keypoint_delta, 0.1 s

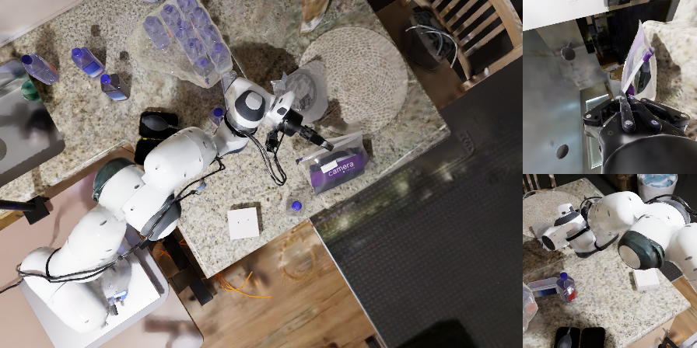R 204 1327 224, 86 18 -49, -2 95 32, 3. Camera 1570, 0 99 11, 100 0 0

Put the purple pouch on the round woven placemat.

R511519509502495503503487499
